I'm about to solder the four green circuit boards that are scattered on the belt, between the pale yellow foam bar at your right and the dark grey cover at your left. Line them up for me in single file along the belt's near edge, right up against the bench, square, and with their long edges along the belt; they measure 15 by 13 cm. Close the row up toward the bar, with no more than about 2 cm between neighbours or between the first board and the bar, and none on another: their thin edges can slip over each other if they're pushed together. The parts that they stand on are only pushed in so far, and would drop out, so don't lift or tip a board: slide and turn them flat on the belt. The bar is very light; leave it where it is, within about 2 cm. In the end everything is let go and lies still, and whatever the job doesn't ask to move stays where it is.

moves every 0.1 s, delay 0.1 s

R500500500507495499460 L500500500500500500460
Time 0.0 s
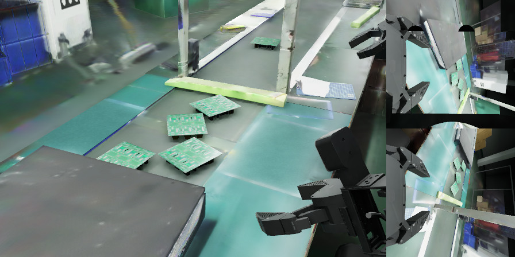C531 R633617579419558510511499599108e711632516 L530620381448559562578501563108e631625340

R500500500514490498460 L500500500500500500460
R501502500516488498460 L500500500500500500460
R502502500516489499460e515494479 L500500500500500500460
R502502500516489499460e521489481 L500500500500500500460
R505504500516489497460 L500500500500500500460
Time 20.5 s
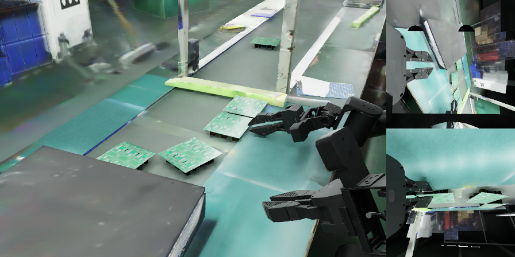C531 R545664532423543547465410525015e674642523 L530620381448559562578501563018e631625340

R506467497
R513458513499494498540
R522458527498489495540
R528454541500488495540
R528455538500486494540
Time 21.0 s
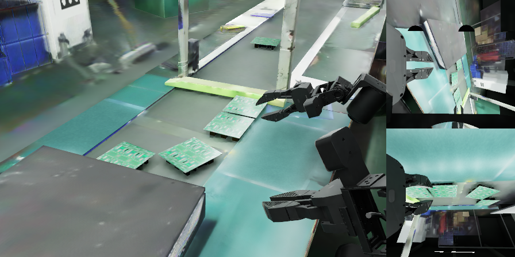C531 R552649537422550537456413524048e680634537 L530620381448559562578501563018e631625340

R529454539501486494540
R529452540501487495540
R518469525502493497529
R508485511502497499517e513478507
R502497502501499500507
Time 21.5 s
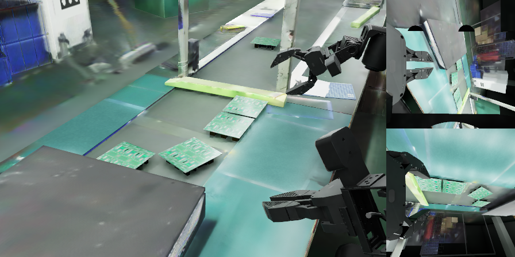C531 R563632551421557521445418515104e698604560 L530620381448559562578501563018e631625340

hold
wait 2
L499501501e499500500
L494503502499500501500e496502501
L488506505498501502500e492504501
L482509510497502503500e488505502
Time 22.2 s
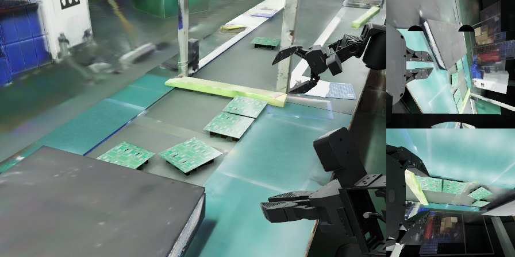C531 R564631551421557521445418515108e699603560 L528621382448559561578503563018e630625340

L477512514497502504500e485507503
L474515519496503505500e482508504
L471517523494504506500e479508505
L469518529493505506500e476508505
L468519535492506507500e474508506
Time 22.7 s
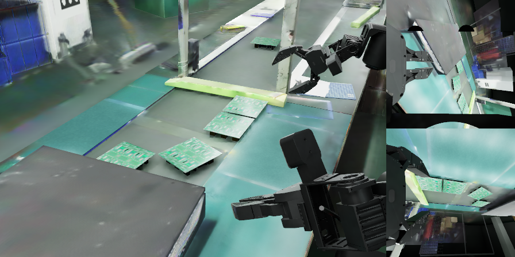C531 R564631551421557521445418515108e699603560 L515628389444560558579516559018e621629342

L468519540491507509500e473508508
L470519545490508510500e473507509
L473519550489509511500e473506509
L476518554488510512500e472505509
L481517558487511513500e473503509
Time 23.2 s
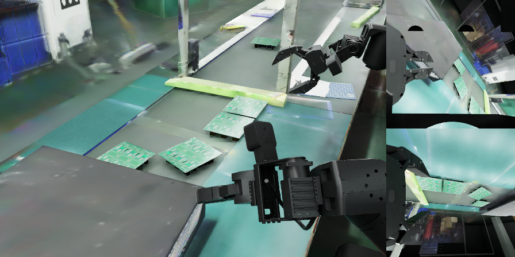C531 R564631551421557521445418515108e699603560 L499637409439559553579542544018e608632346

L486515561487513515500e473502509
L493515563487514516500e475501509
L498516562486514516500e476500509
L505515562486515516500e476499508
L510514560487516516500e478498507
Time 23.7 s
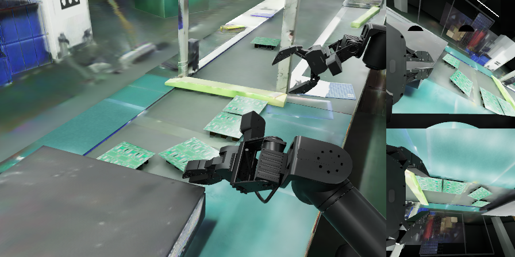C531 R564631551421557521445418515108e699603560 L493643438434554552568572514018e595633350

L515515556488516515500e481497506
L519517551489516515500e483496505
L522517546489516514500e485496504
L524518540490515513500e487496504
L524516534492513511500e489496503
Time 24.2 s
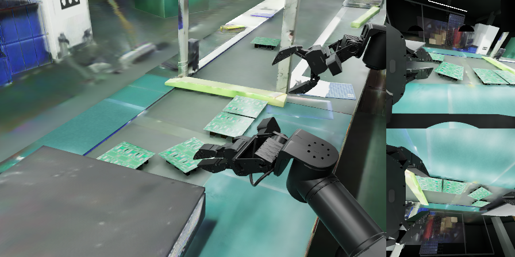C531 R564631551421557521445418515108e699603560 L501650463434546560545588481018e587631353

L523516527493512509500e491496502
L519513521494510508500e492497501
L514510514496507505500e494498501
L509507509498504503500e497499501
L502503503e498499500
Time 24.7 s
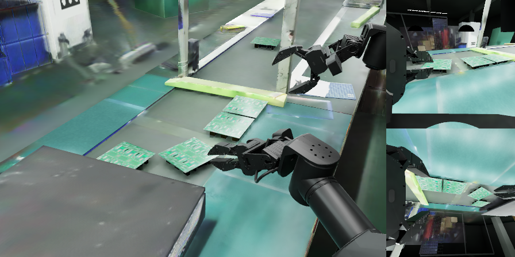C531 R564631551421557521445418515108e699603560 L510656474439543566528590467018e583630354

hold
hold
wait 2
L493510505e497503507
L482528514e494510520
L481533518e494512524
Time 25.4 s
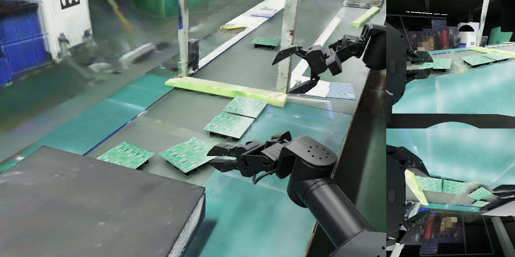C531 R564631551421557521445418515108e699603560 L508659476439543567526590466018e582630355

L489520510e496507514
L497504503
hold
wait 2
L499500503500501499500
L497500506
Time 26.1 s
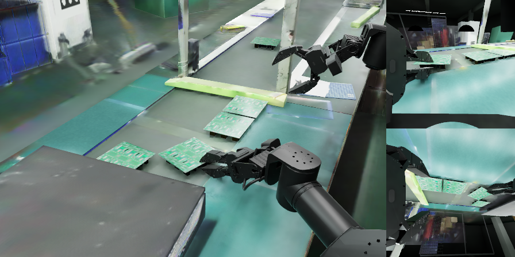C531 R564631551421557521445418515108e699603560 L504666480439543566527590466017e580633360

L496500504499501500482
L499500502499501500482
L500501499500500500489
L501502498500500500494
L504502501500496499494
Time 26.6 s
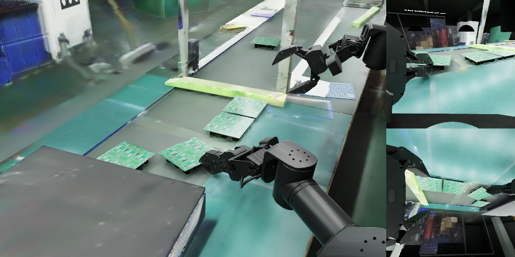C531 R564631551421557521445418515108e699603560 L504665481440543567526590466006e580633362

L506502503499492499494
L509502505500491499494
L511503506501492499494
L511503507501492498494
L511503507501491497494
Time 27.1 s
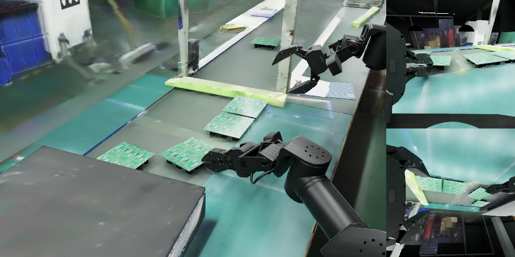C531 R564631551421557521445418515108e699603560 L506665483431543558531590470006e584638368

L511503508502492497494
L511503508502492497494
L512504508502492497494
L513505509501492498494
L515505510500493498494
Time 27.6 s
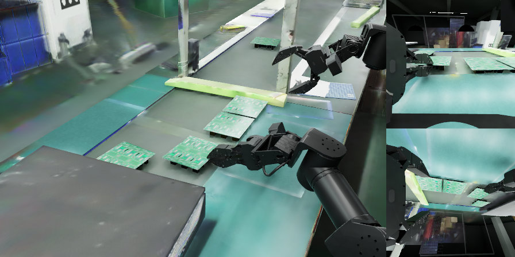C531 R564631551421557521445418515108e699603560 L509664486423543548537590479006e590644378

L516506511500494498495
L512505508500497498494
L512505508
L513505508
L513505508
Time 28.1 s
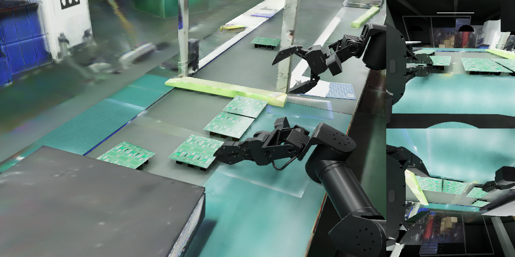C531 R564631551421557521445418515108e699603560 L514664489420543542539590482006e594647385

L513505507497503500494
L514505508496505501494
L512504507497505500495
L512503507498506500494e491496493
L514503509498509500494e490495490
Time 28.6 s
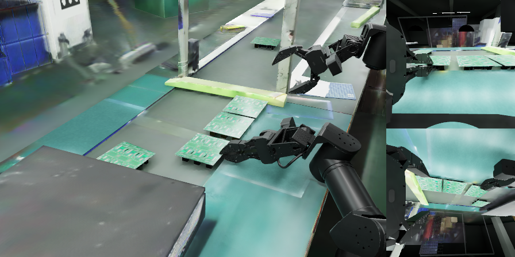C531 R564631551421557521445418515108e699603560 L519665492421543545536590477006e594647386

L514502509498510500494
L512501508499510499494
L508501505500507499494
L505501503500505499494
L504502502
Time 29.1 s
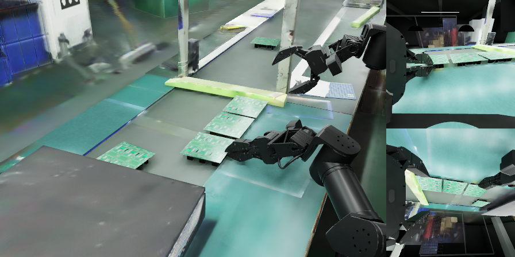C531 R564631551421557521445418515108e699603560 L523665495428544554533590471006e590645380

L503502501
L502502501500501500514
L502502501500501500511
L505501498499500500509
L509500495
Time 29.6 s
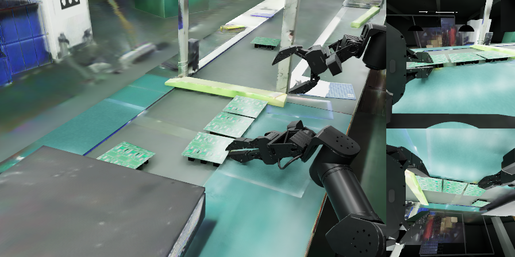C531 R564631551421557521445418515108e699603560 L524666496429544555532590470014e590644379

L512495495
L511492495
L508477497
L507466497
L484457496503493500500
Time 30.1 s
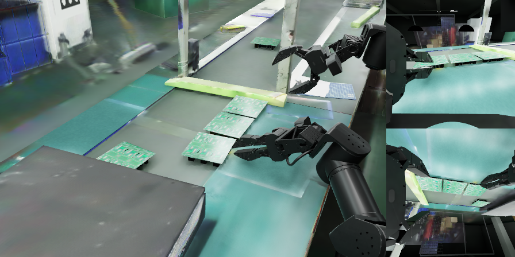C531 R564631551421557521445418515108e699603560 L529660493429545555533589469015e590644379

L464458493504485499500
L472473496503489500500
L489490499501496500500
L498501499
hold
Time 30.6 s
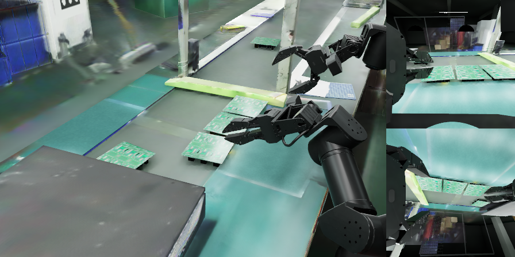C531 R564631551421557521445418515108e699603560 L520647491423544546537590476015e587645386

hold
hold
L505507501501498500500e502501502
L518522503502495499500e506503506
L532535506503494498500e510505510
L531530505502496499500e509504509
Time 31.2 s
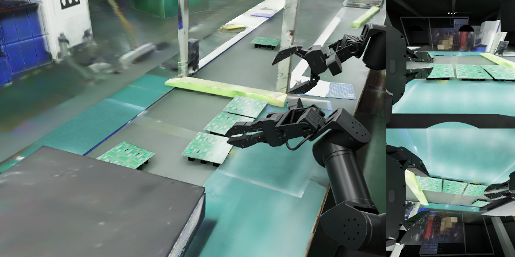C531 R564631551421557521445418515108e699603560 L524652491421543543539590481015e588645387

L517515503e504502504
L505504502
hold
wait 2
L495508504e500500503
L483524510e499500506
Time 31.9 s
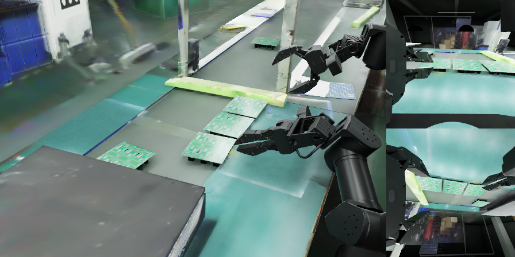C531 R564631551421557521445418515108e699603560 L529658493420543541540590483015e590646389

L479528509e499500506
L487515503e499500504
L496503500
hold
hold
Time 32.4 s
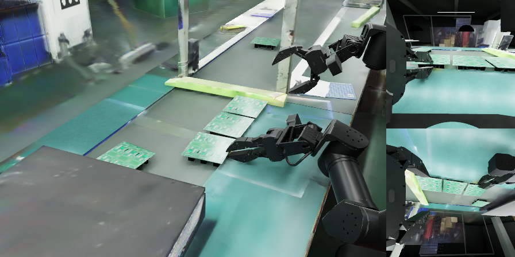C531 R564631551421557521445418515108e699603560 L524666495420543541540590483015e590646391

hold
L496499501
L492499503
L493499502500499500484
L498498500500499500484
L501500499500500500490
L501501499500500499493
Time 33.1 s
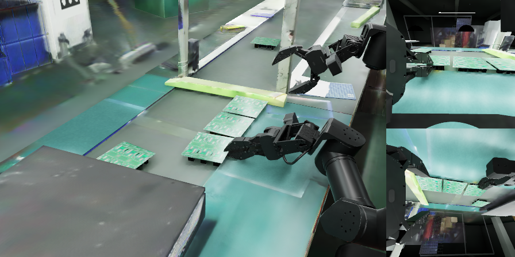C531 R564631551421557521445418515108e699603560 L522665496420543541540590484007e589646391

L502501499500506499493
L503502500499511499493
L503502499499509500493
L504502500500505499493e493495487
L505502500500503499493
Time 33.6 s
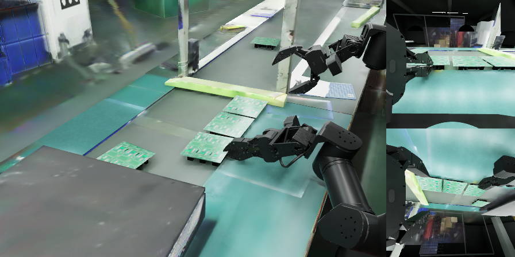C531 R564631551421557521445418515108e699603560 L522665496424543549538590480007e586644385

L504502500
L504503501499502499514
L503503501499501499509
L506501498500501500507
L508498495
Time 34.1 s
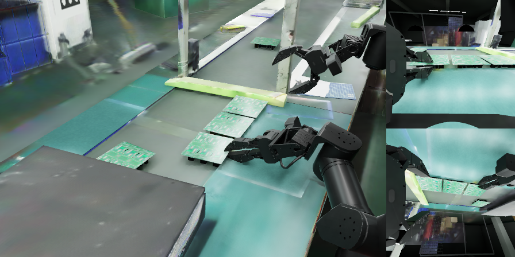C531 R564631551421557521445418515108e699603560 L523666496426544550538590478015e585643383

L511495493
L511492494
L509479496
L506467497
L484458495499495501500
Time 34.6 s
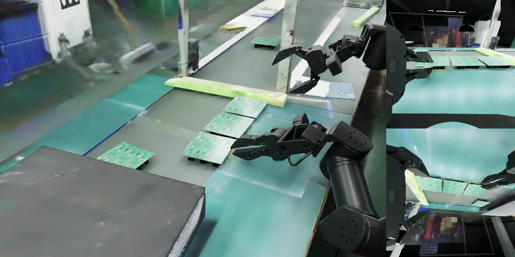C531 R564631551421557521445418515108e699603560 L527660493426544550538590478015e584643382

L464458492497490502500
L471473496498493502500
L488489499
hold
hold
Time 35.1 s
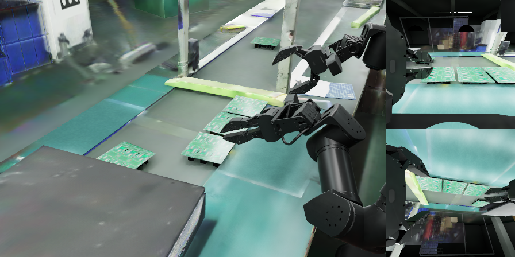C531 R564631551421557521445418515108e699603560 L519647491421544543538590479015e578640387

hold
L495502499e499499499
L482507498497500502500e496497498
L465512495494500504500e491494496
L450517492492500504500e486491494
L438518487493500503500e483488492
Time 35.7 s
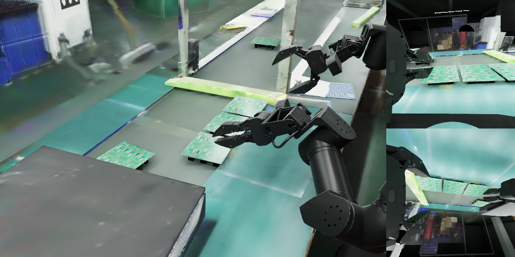C531 R564631551421557521445418515108e699603560 L511652491421545541536589473015e576639386

L431517483495500502500e482486490
L429513478497500502500e482485490
L431508475500499501500e482484490
L437502474503498500500e484485491
L446496476504498500500e487487492
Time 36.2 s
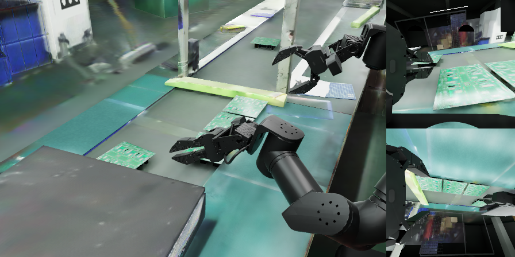C531 R564631551421557521445418515108e699603560 L479660483421545541534588468015e567632382

L459493480505498500500e490490494
L474494486504498500500e494493496
L488496493e497497498
L497498499
hold
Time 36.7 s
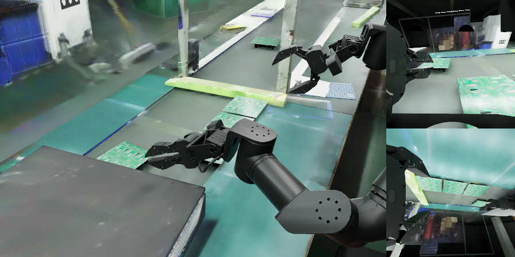C531 R564631551421557521445418515108e699603560 L465658476420544542535590474015e564628380

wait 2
L495504501e499500503
L487515506e498501513
L483525510e497502520
L487524509e497501518
L494513503e498500508
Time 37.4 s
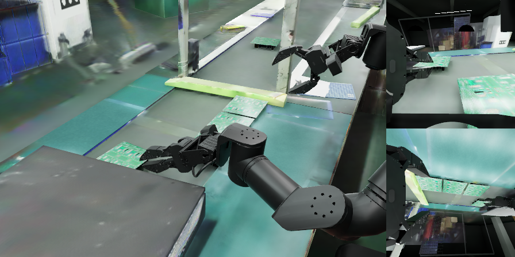C531 R564631551421557521445418515108e699603560 L460664479420543542535590474015e563629384

L499503501
hold
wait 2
L498501503
L495501504
L496501503500501501484
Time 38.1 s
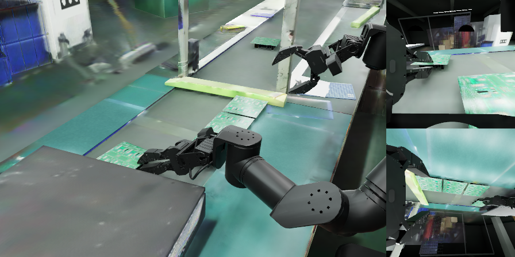C531 R564631551421557521445418515108e699603560 L458666480420543542535590474015e562628386

L499501501500501501484
L501501500499500500490
L501502499499500499494
L507503497499498499494
L513503496500497499494
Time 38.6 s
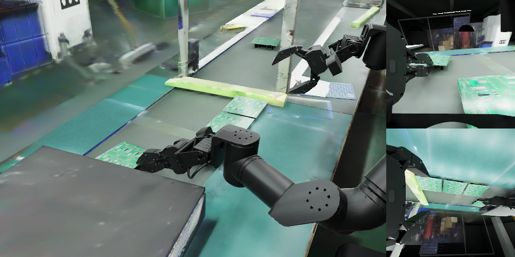C531 R564631551421557521445418515108e699603560 L458665480420542541534590474006e562628387

L515504497500497499494
L515504497500497499494
L516504496500497499494
L517504497500497499494
L517504497500497499494
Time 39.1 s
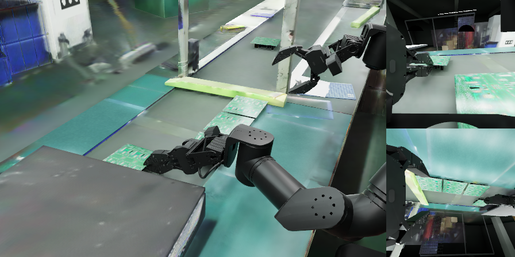C531 R564631551421557521445418515108e699603560 L463665478417542537536590477006e565631385

L518504497501498498494
L517504498501498498494
L516504497501498498494
L517503496
L517503496502499498494
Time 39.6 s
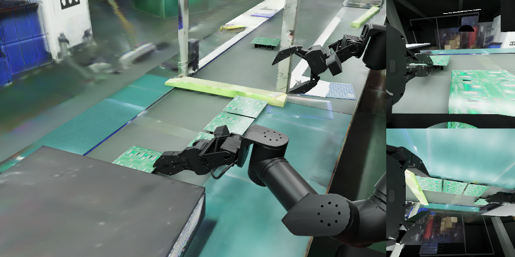C531 R564631551421557521445418515108e699603560 L470665476416543534538590480006e569634383

L516503496
L516503496
L515503495500499499494
L515503495
L516503495
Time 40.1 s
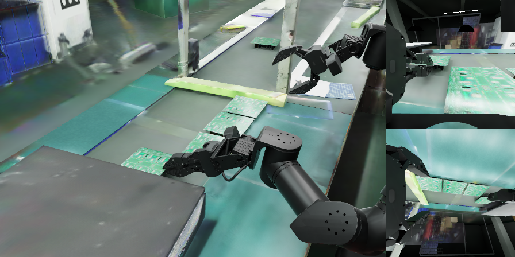C531 R564631551421557521445418515108e699603560 L477665474416543533539590483006e572635380

L516503495
L516503495
L516503495
L516503496
L516503496
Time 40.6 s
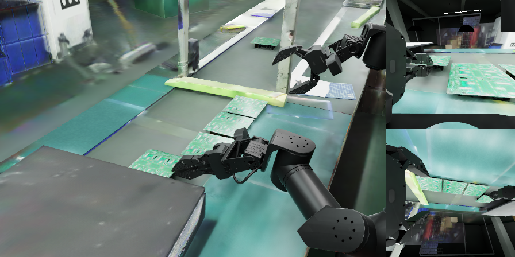C531 R564631551421557521445418515108e699603560 L484665471416543533539590483006e575636376

L516503495
L516503495
L516503495
L516503494499500500495
L516503494
